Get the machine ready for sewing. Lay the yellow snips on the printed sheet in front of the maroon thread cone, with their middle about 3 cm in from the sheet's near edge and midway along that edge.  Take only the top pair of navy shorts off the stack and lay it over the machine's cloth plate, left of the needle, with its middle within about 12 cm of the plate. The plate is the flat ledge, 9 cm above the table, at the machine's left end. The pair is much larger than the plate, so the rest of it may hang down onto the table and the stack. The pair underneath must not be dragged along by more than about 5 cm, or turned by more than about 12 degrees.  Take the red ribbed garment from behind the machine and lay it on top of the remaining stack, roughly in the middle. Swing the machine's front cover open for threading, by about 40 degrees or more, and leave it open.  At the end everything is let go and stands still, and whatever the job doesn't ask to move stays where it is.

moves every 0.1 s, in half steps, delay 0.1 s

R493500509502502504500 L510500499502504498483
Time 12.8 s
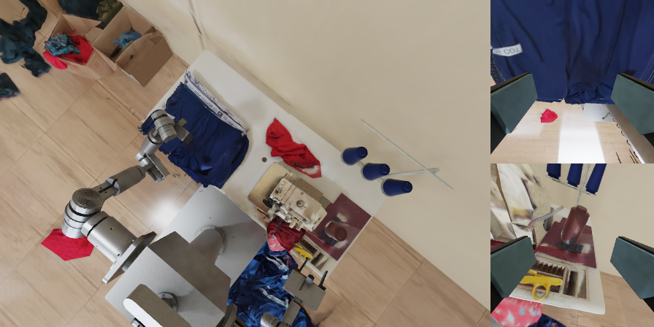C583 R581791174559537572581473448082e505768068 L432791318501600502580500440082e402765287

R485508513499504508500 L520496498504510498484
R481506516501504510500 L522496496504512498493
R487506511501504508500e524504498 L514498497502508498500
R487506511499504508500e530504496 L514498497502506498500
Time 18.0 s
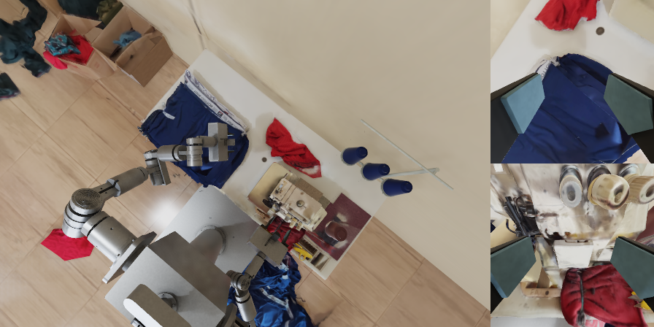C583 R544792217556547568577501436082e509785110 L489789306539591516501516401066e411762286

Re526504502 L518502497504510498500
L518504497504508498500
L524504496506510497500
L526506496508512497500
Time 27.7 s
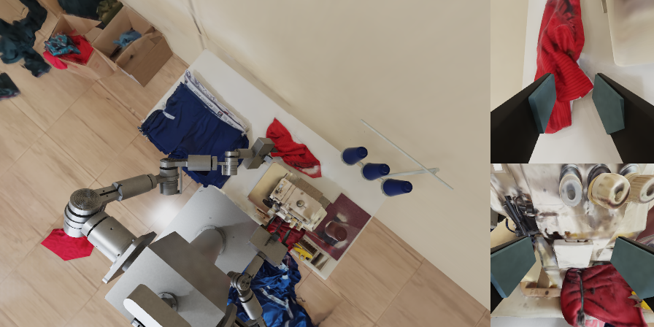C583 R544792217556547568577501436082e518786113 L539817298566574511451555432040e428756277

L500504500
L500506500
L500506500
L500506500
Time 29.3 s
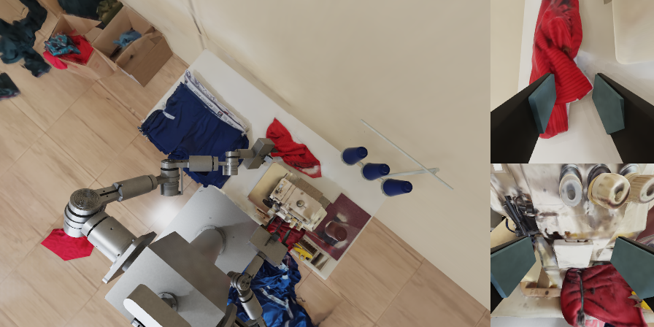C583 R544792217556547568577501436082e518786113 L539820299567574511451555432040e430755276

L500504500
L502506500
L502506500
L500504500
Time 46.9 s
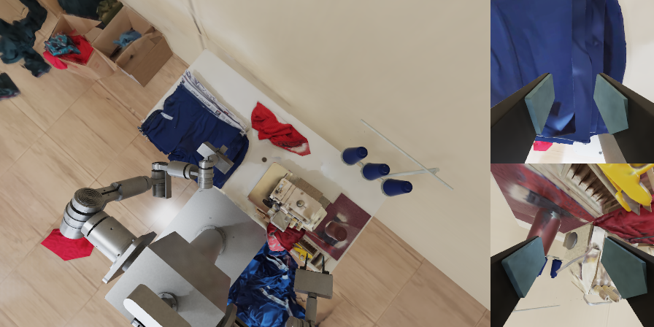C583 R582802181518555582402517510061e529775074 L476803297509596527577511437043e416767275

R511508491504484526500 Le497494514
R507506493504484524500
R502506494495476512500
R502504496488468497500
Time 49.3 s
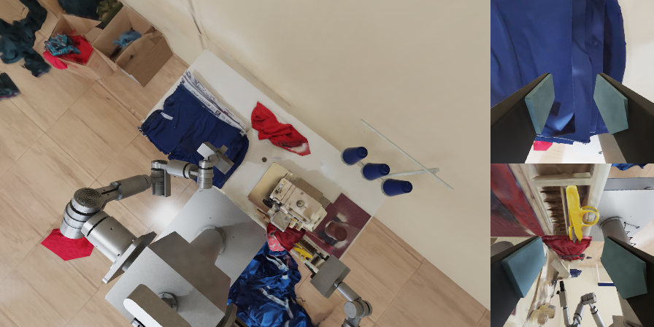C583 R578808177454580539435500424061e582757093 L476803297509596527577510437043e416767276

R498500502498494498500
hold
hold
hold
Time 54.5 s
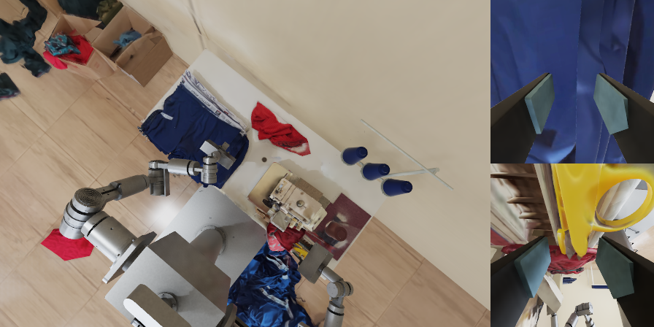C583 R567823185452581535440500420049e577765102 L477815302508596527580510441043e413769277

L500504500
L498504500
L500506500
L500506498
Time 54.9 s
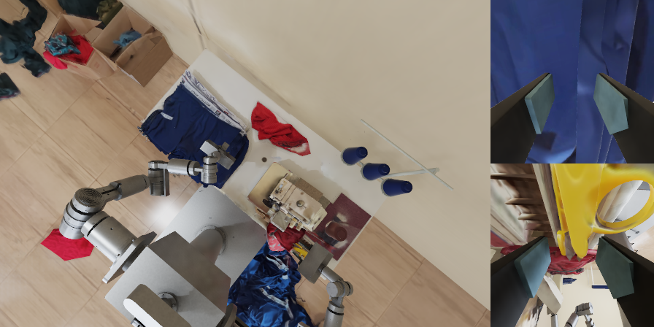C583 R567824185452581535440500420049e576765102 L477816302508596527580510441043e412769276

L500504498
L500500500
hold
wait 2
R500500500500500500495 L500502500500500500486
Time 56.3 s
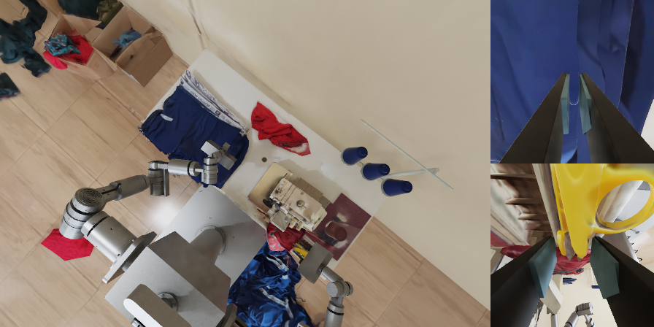C583 R567824185452581535440500420034e576765102 L478817302509596528580510441009e412769276

R500500500500500500494
R500500500500500500494
R500500500500500500494
R500500500500500500494
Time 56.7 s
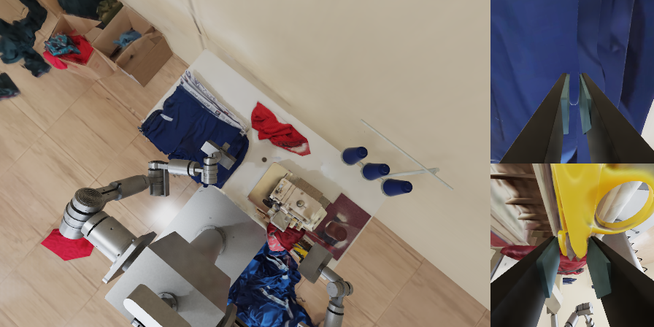C583 R567824185452581535440500420027e576765102 L478817302509596528580510441009e412769276

R500500500500500500494
R500500500500500500494
R500500500500500500494
R500500500500500500495
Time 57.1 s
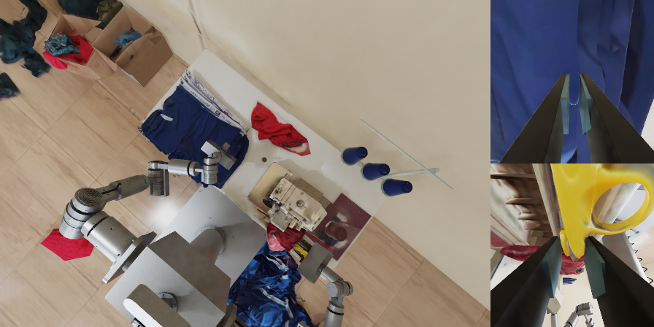C583 R567824185452581535440500420023e577765102 L478817302509596528580509441009e412769276

R502486498500500500495 L498484500
R506474495500500500507 L498468502
R514460495 L498448504
R522448496 L498430504
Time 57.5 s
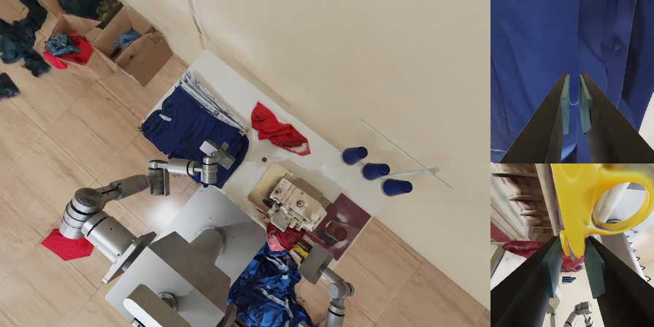C583 R567820184452581535441499419023e577764101 L476813302507596527580511441009e413768277

R526464500502506500500 L500444500496500496492
R526486506502510500500 L502464496493500491492
R522494506500510502500 L502472496493500489492
R522494506502512502500 L502472496493500489492
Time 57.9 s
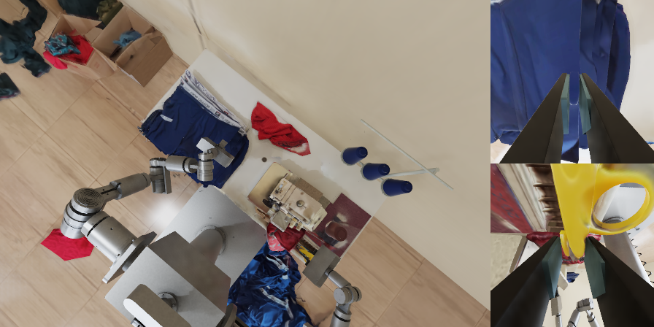C583 R572814185453580537438500422023e580762101 L476803302511596524581505441009e415765279

R522494506502512500500 L500472496493500491492e493492515
R520494504500510500500 L500474496493500491492e493492517
R522496506502510502500 L500472498493500489492
R525498508502512502500 L500472494493500489492
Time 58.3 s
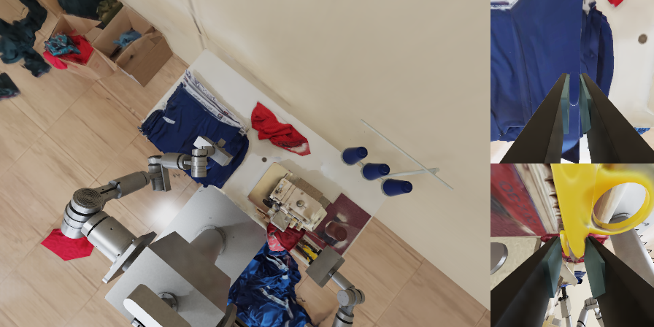C583 R576813186456579542431500427023e580761100 L477797300518597518580496441009e413765281

R527498508502512500500 L500472494493500489492
R525496508502512500500 L502472494493500489492
R525498508502512502500 L502472494493500491492
R525498508502510502500 L500474494493500491492
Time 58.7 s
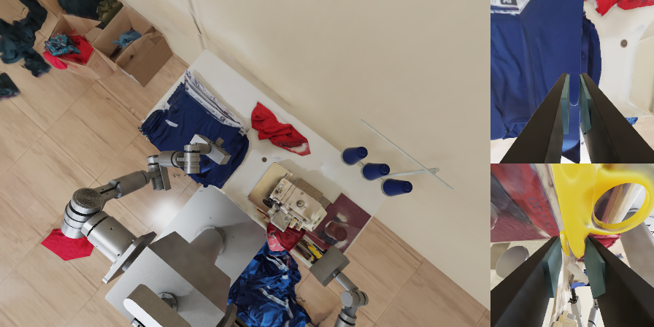C583 R581812188459578547425500434023e580761100 L477791299525596513580487441009e413764282

R525498508502510502500 L502474494491500489492
R525498510502512502500 L505472492491500489492
R525496510502512500500 L505472492493500489492
R525496508502512500500 L505472492493500489492
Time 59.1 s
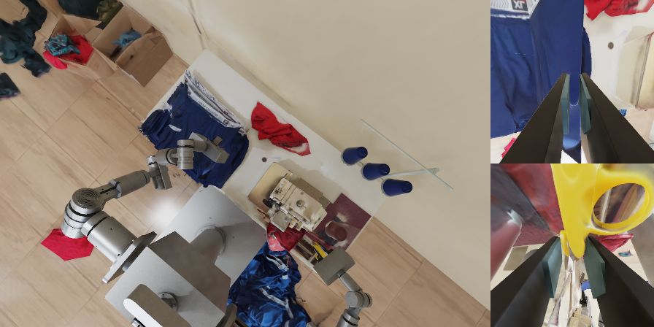C583 R587812189462577551420500440023e580761100 L477785298532594507579477442009e413764282

R527498508500512502500 L505472492491500489492
R523498508500510502500 L505474492493500489492
R521500510502510500500 L507476491493500489492
R519504510502510502500 L509476489493500491492
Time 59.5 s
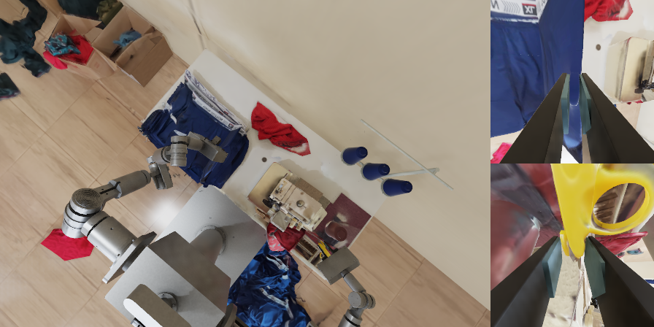C583 R593812191466577555415500447023e581761101 L478780296539592501576468444009e413763282

R517504509502508502500 L509474489493500491492e499494508
R517504511502508500500 L509474489493500489492e497494508
R515504511500508500500 L507476491493500489492
R515504511500508502500 L509476487491500489492
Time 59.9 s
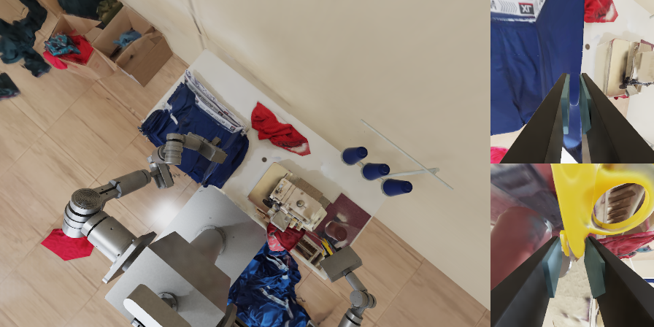C583 R597812193469576558412500453023e581761102 L480775293545589496574460446009e414762283

R509502507 L505486492497500494492
R503504506 L507486493498500498492
R503508510 L513482487496500496492
R503510510 L515478485497500494492
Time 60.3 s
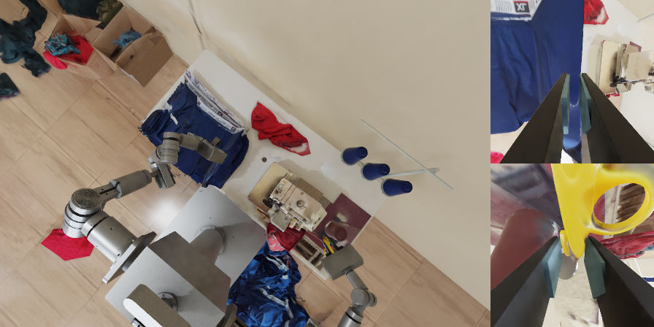C583 R599813195470575559410499456023e581762103 L481771291549587493572455447009e415762282

R503510510 L513480485496500496492e503490510
R503512512 L515480485496500496492e501488512
R503512512 L513480487496500496492
R503510512 L513478485496502496492
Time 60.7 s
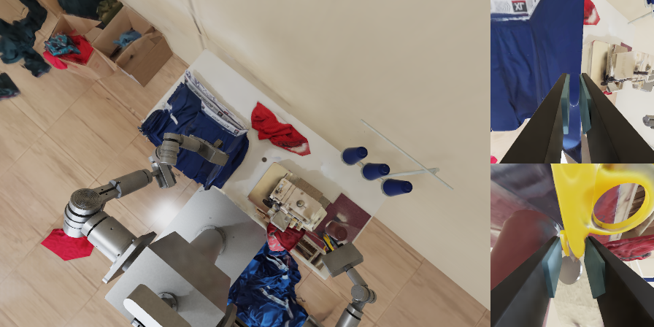C583 R599816197470575559410499456023e581762106 L484767288552585490571451449009e417760283

R503510510 L513480487496500496492
R502506506 L515482485496500496492
L517484483497500494492e499492510
L517484483e497492514
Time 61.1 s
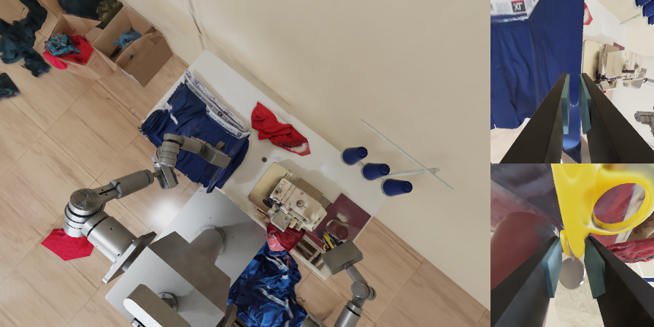C583 R600817199470575559410499456023e581762108 L488763284555582487568446451009e420758282

L513484487498500496492
L515482483
L517484483496500496492
L517484483496502496492e501490510
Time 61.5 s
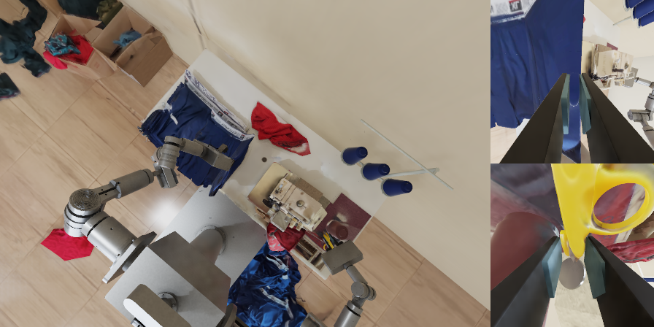C583 R600817199470575559410499456023e581762108 L491759281558580486567443452009e420757284

L515484483496500496492e497490514
L515486485498500496492
L517484483496500496492
L517484483496500496492
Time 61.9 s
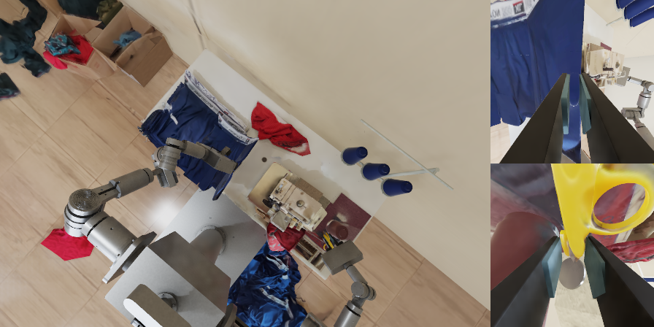C583 R600817199470575559410499456023e581762108 L494756277561578484565440453009e421755285

L517484483496500496492e499488512
L517484483496500496492e495488518
L515486487498500496492
L515484485
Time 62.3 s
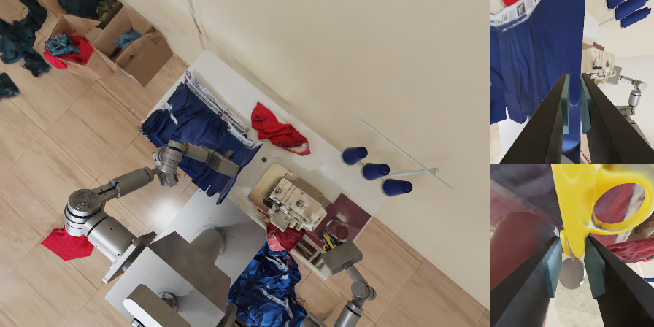C583 R600817199470575559410499456023e581762108 L498752274563575482562436455009e422753285

L515484483496500496492
L517484483497500494492e497490512
L517484483496500496492e495486518
L515486487498500498492
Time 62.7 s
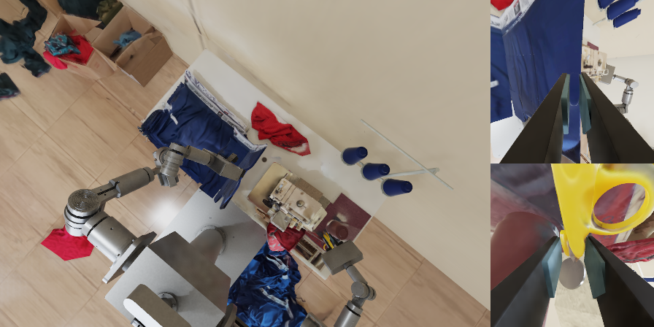C583 R600817199470575559410499456023e581762108 L502749270566572480560433456009e424752286

L517484485498500496492
L518484481496502496492
L518484481496502496492e499486512
L517484483496500496492e495484518
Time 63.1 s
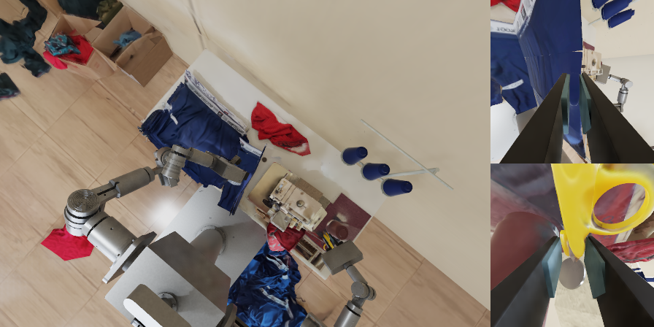C583 R600817199470575559410499456023e581762108 L506746266568570478558430458009e425750286

L513486489498498496492
L515486485496500496492
L517486483496500496492
L519486484496500496492e501486512
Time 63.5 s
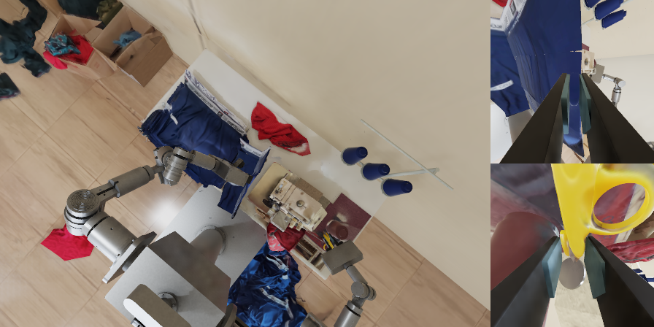C583 R600817199470575559410499456023e581762108 L509742263570567476556427460009e426747288

L517486483496500496492e497482518
L515486487498500496492
L517486485
L517486483496500496492
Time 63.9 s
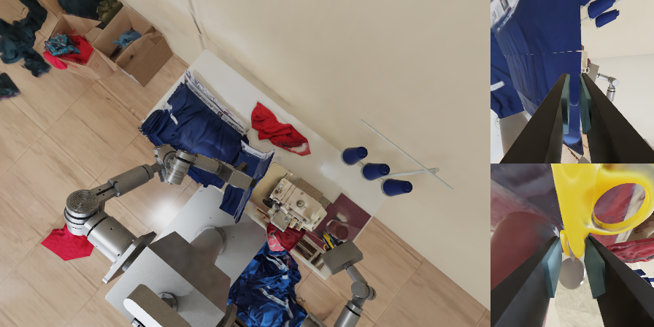C583 R600817199470575559410499456023e581762108 L513740260572565474554425461009e426745289

L517484483496500496492e499486510
L519488484496500496492e497482516
L519492486
L519492484498500496492
